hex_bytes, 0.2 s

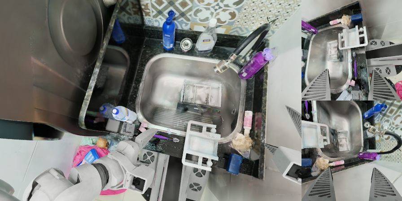R 320 495 39, 9 82 57, 24 -57 79, 119. L -67 579 -17, 37 90 23, -27 34 -90, 119. Camera 1027, -11 96 26, 99 11 0

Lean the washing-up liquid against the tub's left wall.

8008008008008008000267907FB7FC7E67AA7D2024
